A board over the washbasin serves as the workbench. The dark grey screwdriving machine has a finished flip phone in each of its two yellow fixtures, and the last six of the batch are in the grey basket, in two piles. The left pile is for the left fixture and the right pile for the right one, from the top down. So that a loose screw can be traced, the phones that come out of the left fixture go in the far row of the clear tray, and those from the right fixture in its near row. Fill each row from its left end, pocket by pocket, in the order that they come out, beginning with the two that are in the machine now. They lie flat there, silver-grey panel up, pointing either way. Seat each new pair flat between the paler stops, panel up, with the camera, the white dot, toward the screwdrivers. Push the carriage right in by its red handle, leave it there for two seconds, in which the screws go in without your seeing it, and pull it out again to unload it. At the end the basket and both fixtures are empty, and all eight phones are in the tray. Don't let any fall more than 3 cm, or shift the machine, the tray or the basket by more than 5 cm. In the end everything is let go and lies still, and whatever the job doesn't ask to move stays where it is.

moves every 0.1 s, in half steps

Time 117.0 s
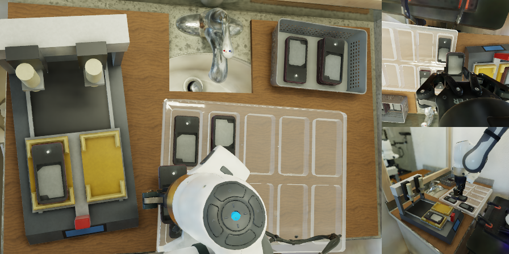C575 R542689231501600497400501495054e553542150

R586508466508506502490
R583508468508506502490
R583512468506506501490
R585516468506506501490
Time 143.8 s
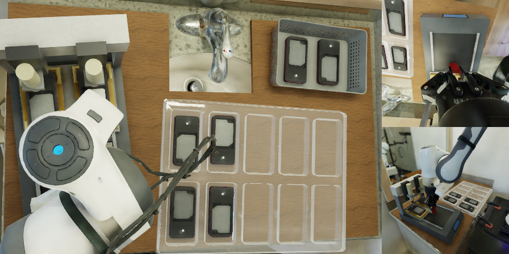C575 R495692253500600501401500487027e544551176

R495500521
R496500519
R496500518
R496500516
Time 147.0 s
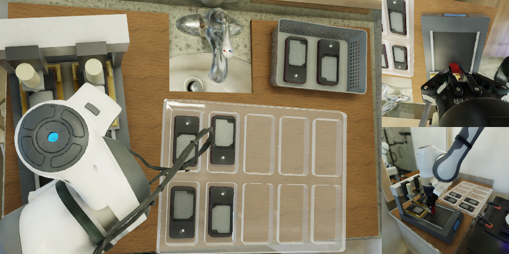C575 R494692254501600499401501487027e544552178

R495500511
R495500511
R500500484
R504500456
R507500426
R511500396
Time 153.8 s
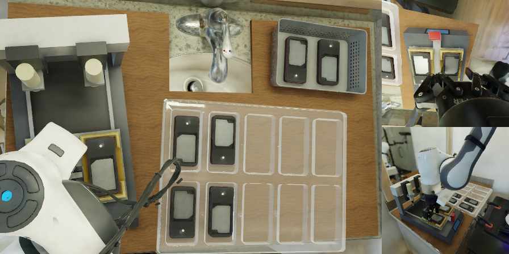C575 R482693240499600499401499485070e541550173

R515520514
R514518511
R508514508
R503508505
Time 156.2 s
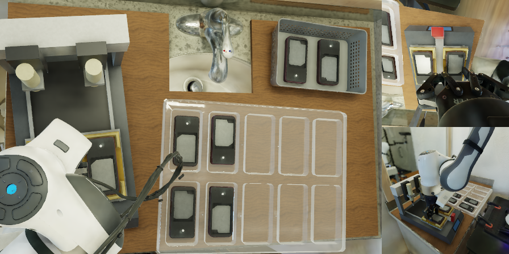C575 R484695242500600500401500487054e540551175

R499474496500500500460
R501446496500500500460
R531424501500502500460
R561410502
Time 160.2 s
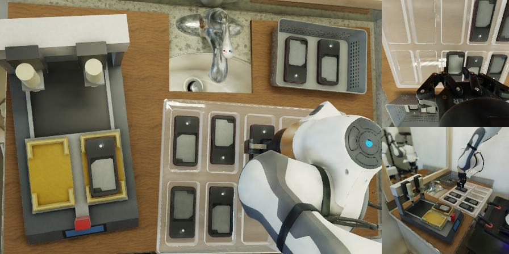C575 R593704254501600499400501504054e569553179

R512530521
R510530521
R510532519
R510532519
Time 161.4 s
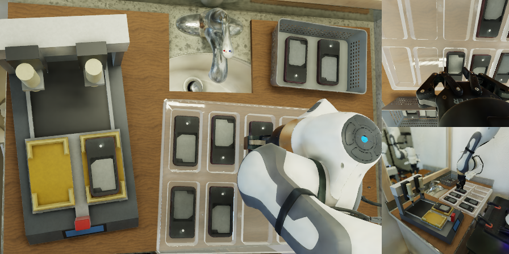C575 R594709256500600500400500503054e571556184

R497502503
R494498501
R494496499
R497496497
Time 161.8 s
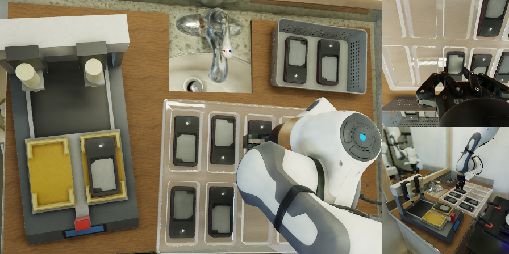C575 R594710257500600500400500503054e571557185

R498496498
R501496496
R499496496
R498496498
R498496498
R498496498
R500494500
R503492503
R503494503
R502496500
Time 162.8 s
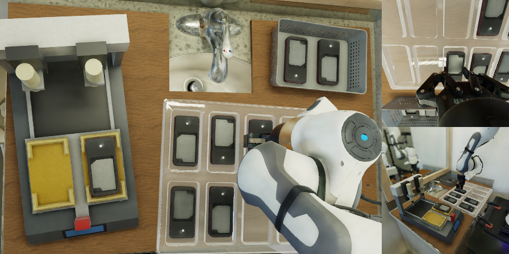C575 R594709257500600500400500503054e571557185

R502498500498500500514
R500500498498500500512
R500500498498500500512
R500500498498500500506
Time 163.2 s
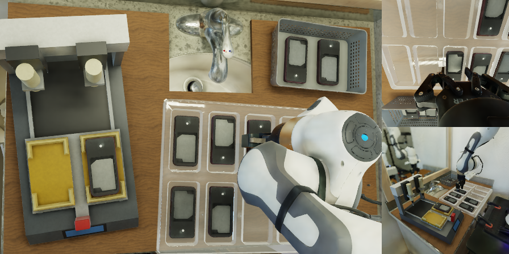C575 R594709257500600500400500503066e571556184

R502468500
R503438503
R514410528
R525394551
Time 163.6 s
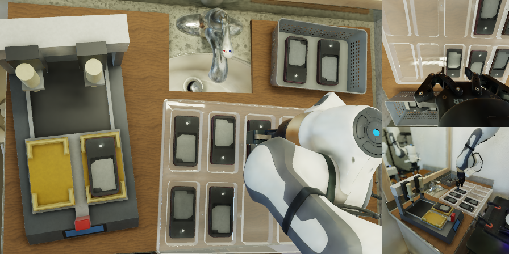C575 R595702260500600500400500503066e570554181

R537416570
R543450580
R545484580496502499500
R549512583
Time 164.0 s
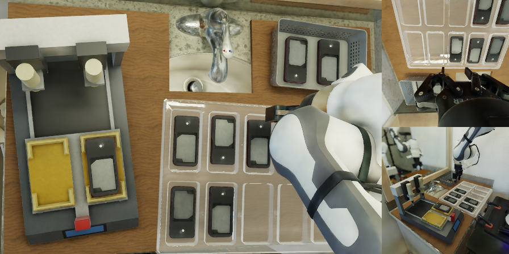C575 R600690271500600502400500504066e570554180

R549530589
R551538592
R552540594
R554538596
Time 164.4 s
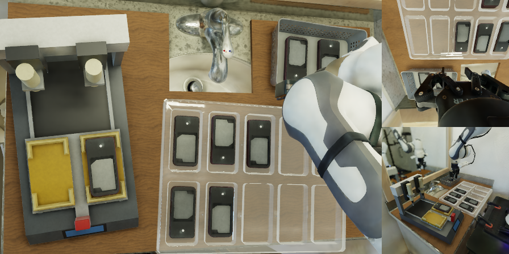C575 R606691283500600501400500505066e574560188

R554536596
R550536594
R546536584
R541534573
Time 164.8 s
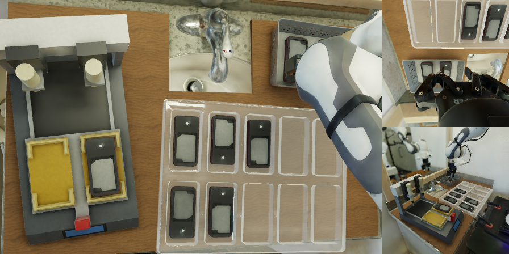C575 R611692294500600501400500505066e577567195

R533532561
R529530552
R523528542
R521528534
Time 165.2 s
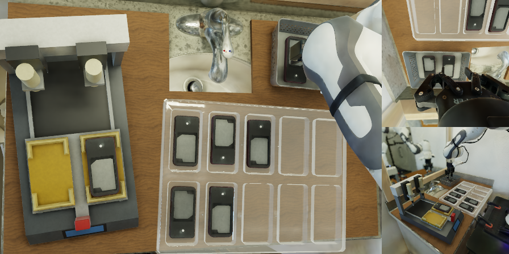C575 R615694302500600501400500505066e579574200

R518526529498500502500
R517526524
R515524522
R514524522
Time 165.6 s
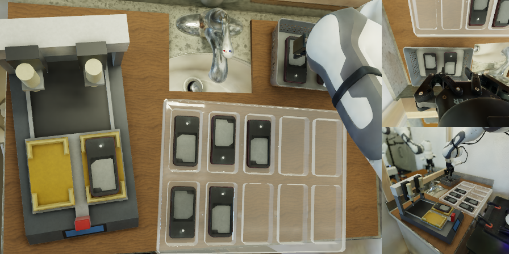C575 R617694305500600501400500506066e580577202

R510524519
R507524514
R505524507
R503524505
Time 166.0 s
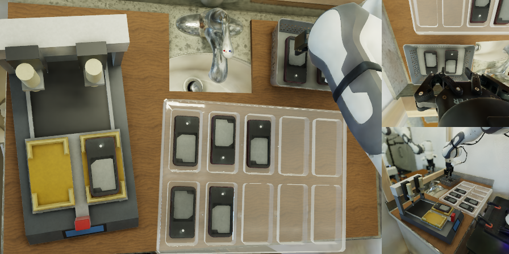C575 R618695306500600501400500506066e580579203

R503522503
R503520503
R503514503
R504508501
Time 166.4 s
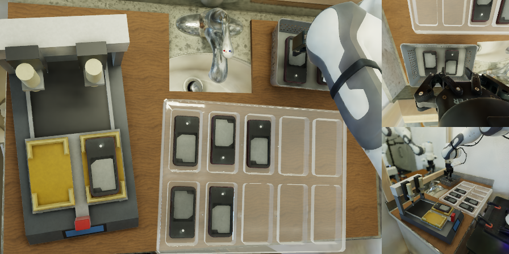C575 R618697307499600500400499505066e581581204

hold
hold
R498494498
R497496497
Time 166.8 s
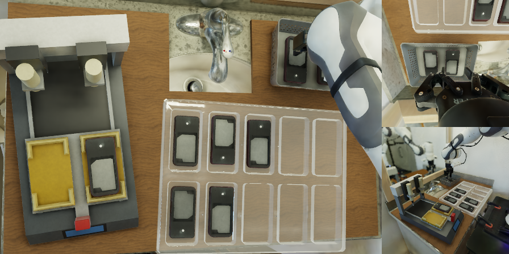C575 R618698307499600500400499505066e581581205

R497498497
R497498497
R497498497
R497498495
R499498496
R499498496
R499498496
R499498496
R499522496
R501542496
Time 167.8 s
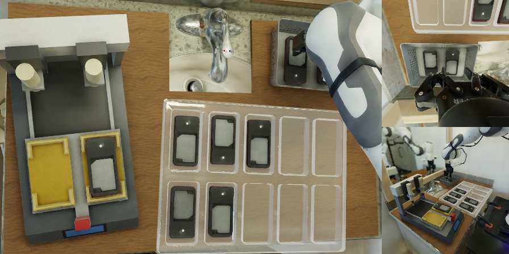C575 R618698307499600500400499505066e580582205

R500548498
R503554505
R504554511
R505552513
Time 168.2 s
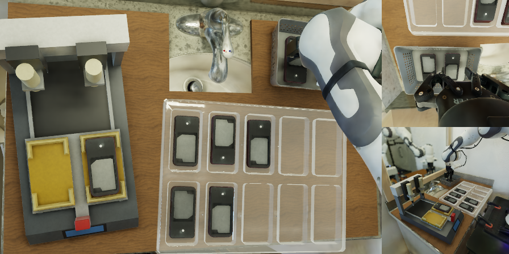C575 R618704305499600498400499505066e581584206

R507546516
R507536516
R506530518
R506528518
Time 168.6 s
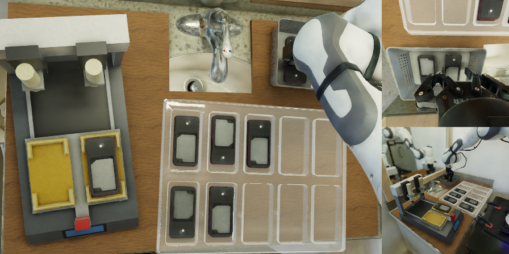C575 R617708304499600498400499505066e581586207

R506530520
R506532520
R506530520
R508524520
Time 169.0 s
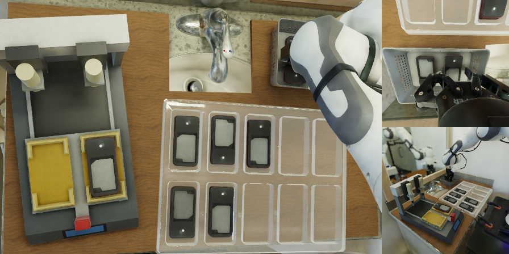C575 R617710304499600498400499505066e581587208

R508518520
R507514522
R507512522
R507512522
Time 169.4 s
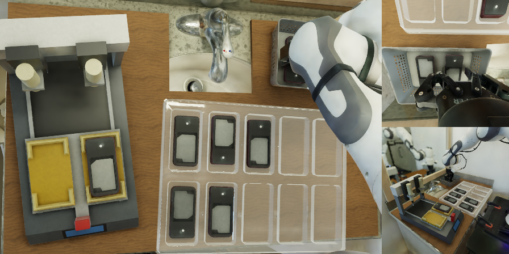C575 R618711305499600498400499505066e581587208

R506512518
R503512513
R502508509
R501502504
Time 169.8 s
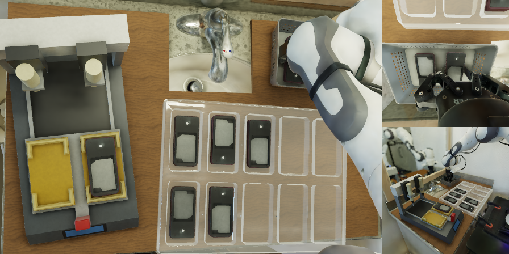C575 R618713307500600500400500505066e582589209

hold
R498496500
R498496498
R499498496
R499498496
R499498496
R499498496
R499498496
R497498495
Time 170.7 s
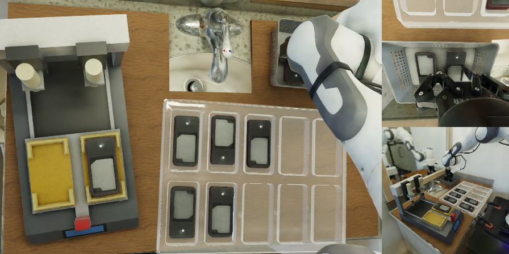C575 R619713307500600500400500505066e582590209

R497498495498502500460
R499500496498502500460
R499498496498502500460
R499498496498502500460
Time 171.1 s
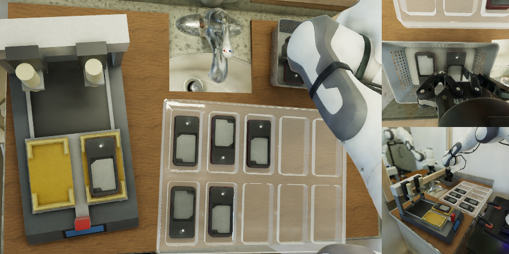C575 R619713307500600500400500505055e582589209

R499470496498502500460
R499444496498502500460
R499406496498498500490
R499374496500496500490
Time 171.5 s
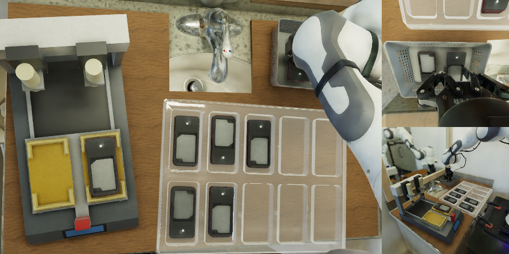C575 R619707308500600500400500505055e581586207

R494368490500478500490
R488376481498462500490
R475396464498450500490
R466414451498444498490
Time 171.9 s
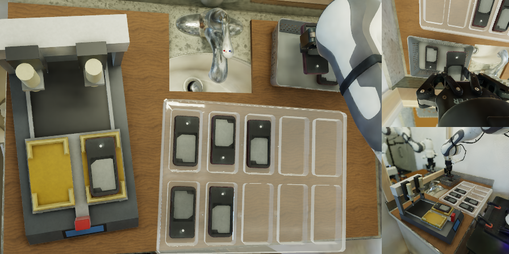C575 R617690308499600501400499492055e580578203

R454436434498442498490
R446450422498440498490
R440466414499440496490
R438476414501438496490
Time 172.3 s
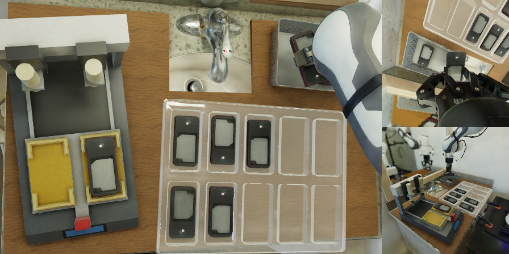C575 R608682299498600499408497462055e577567195

R438484414503438495490
R438488414503438495490
R440490414503440495490
R441488417505440495490
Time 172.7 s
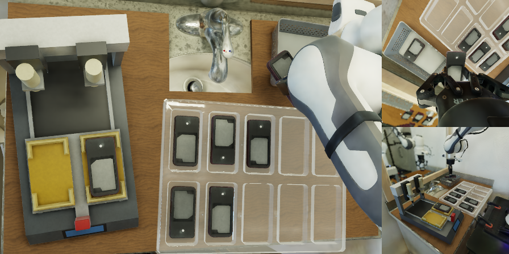C575 R597682288497600497423496437055e574559187

R443488419505440495490
R442486421505438495490
R444486422508438494490
R443486425508438494490
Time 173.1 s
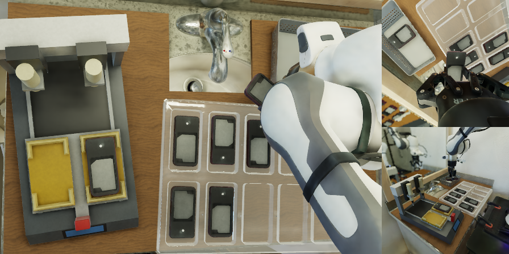C575 R586682277497600497444496417055e570553179

R443486427508440494490
R442486429507440495490
R439486433507440495490
R436486438507440495490
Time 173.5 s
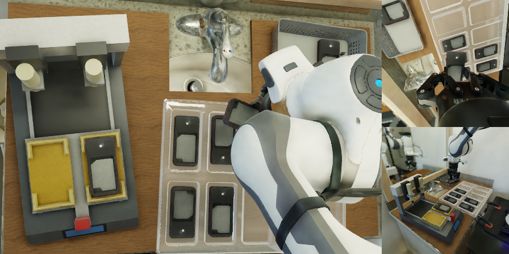C575 R577682267498600497467496406055e566549172

R433486444509440496490
R430484447509440498490
R425484450509440498490
R422484455508442500490
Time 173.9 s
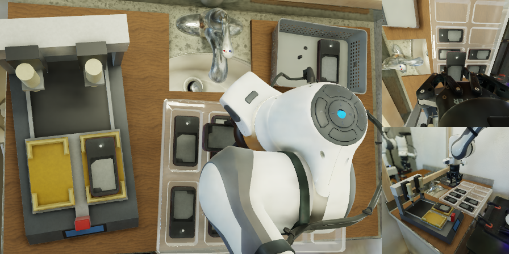C575 R565682257499600496500496400055e561545165

R417484460508442500490
R413484466508442500490
R413486470508440500490
R410486473508440500490
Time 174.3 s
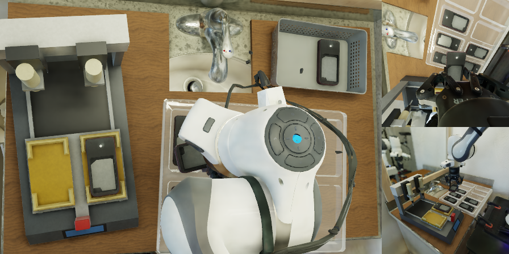C575 R553682251500600496525496403055e557544160

R408486479510440500490
R407486483510442500490
R407486487510442502490
R406488491508442502490
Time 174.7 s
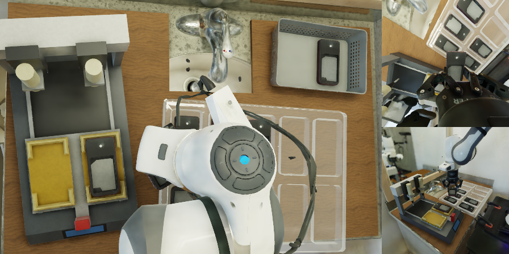C575 R539682246500600496551497414055e553543157

R403488494508442502490
R402488498508442502490
R399490502508440502490
R398490505507440504490
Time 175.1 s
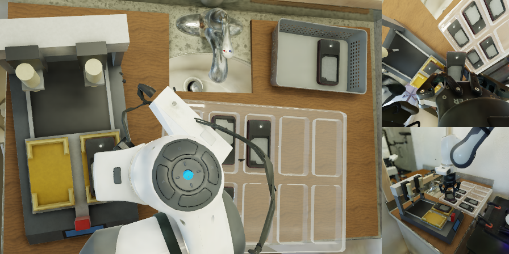C575 R524682242501600497576497435055e550543156

R397492509507440504490
R396492515505440503490
R393494519505440503490
R391498520505440503490
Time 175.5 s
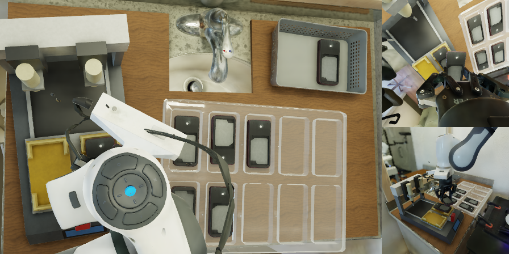C575 R510682240501600498591498459055e548543156

R391500518503440503490
R389504518503438503490
R391510518503440503490
R399514518502444502490
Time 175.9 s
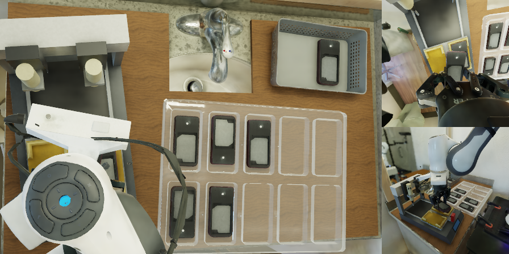C575 R496683239501600499599499486055e547545161

R417514520502456502490
R433522522502462502490
R448526523502468502490
R454528522501472504490
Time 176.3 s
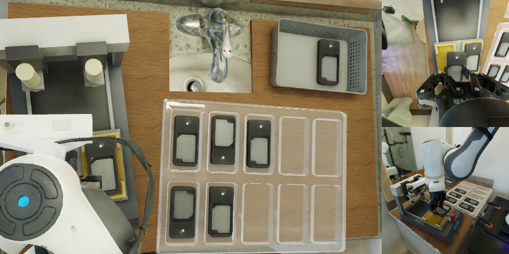C575 R489686238502600498600498504055e546547167

R456526523503476505490
R462520524503480505490
R468516525505486505490
R472514524505490505490
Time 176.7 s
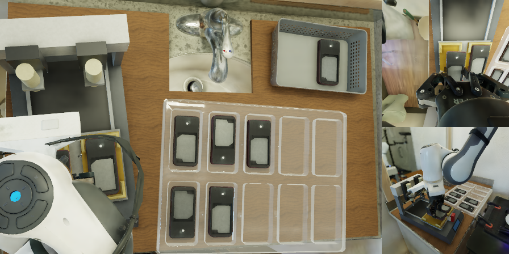C575 R487690238502600497599499511055e546549172

R476514525505492503490
R478516526505494503490
R478518526505496503490
R478512526505498503490
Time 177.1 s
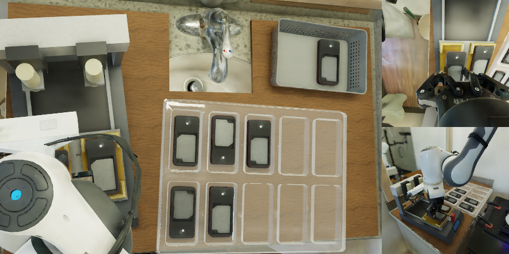C575 R487692238502600497599499513055e546550174

R478508526505498503490
R478502526505500503490
R480498526507500504490
R480498524507500504490
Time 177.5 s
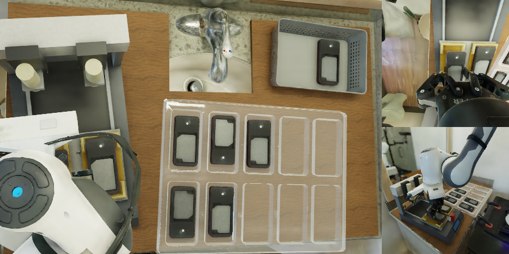C575 R486693238501600497599499513055e546550175

R480498524507500504490
R483498519
R489500514
R494500507
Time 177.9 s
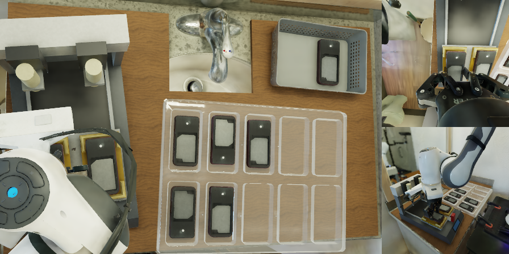C575 R484693241500600500599500513055e545551176

hold
hold
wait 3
R502506498
R502512498
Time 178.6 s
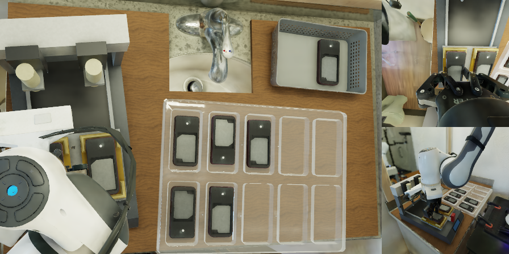C575 R484693241500600500599500513055e545551177

R500516498
R500522498
R500520498498498500490
R500514498
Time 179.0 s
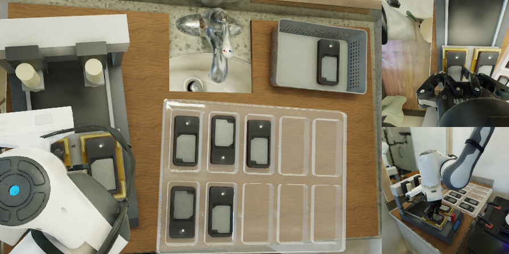C575 R484695241500600500599500514055e545552178

R498508500
R498504502
hold
hold
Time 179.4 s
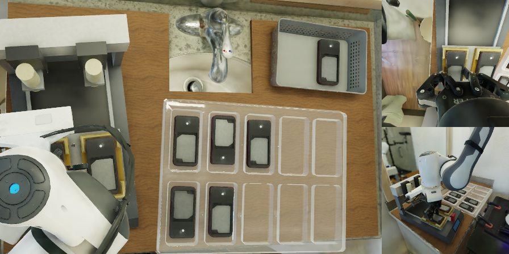C575 R484696241500600499599500514055e545552179

hold
R500500500500500500515
R500502500500500500515
R500500500500500500515
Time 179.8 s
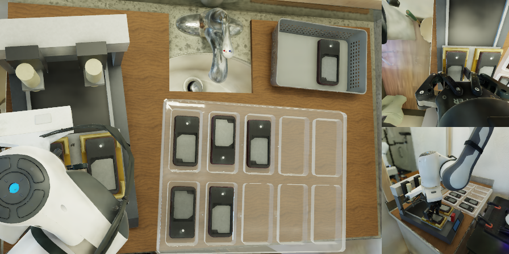C575 R484696241500600499599500514065e545553179

R500500500500500500509
R506470499
R514442501
R542434504
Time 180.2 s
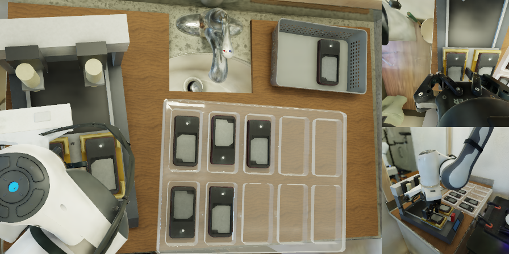C575 R484694243499600500599501513070e545552178

R573434502
R593446499
R606468493
R604486487
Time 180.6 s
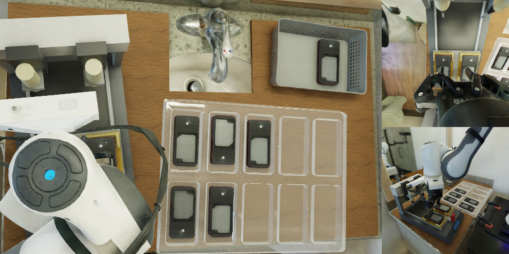C575 R494687247499600501599501513070e548548171

R592496482
R574510482
R555518482
R540522485
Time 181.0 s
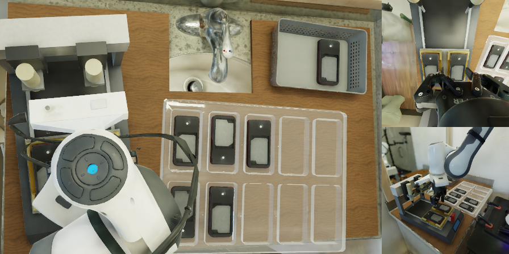C575 R504689246500600500599500513070e550547170

R534522487
R525518489e519502506
R518520492e522504513
R514522493
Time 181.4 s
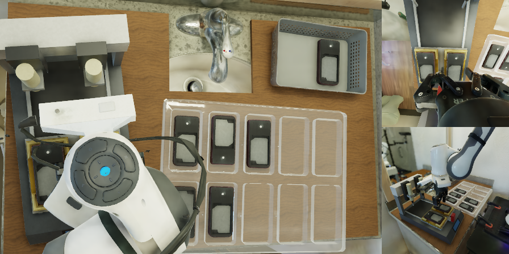C575 R506691246501600500599499514070e551548171

R508524492
R504524491
R500524490
R502516490
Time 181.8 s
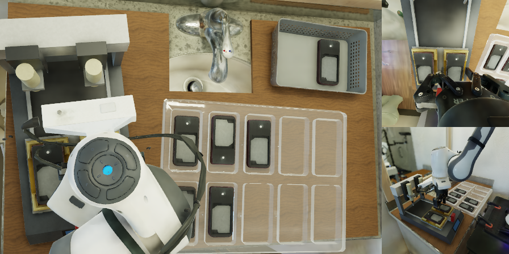C575 R507694246500600500599500514070e553549174

R504510493
R506506493
R507502495
R507502495
R507502495
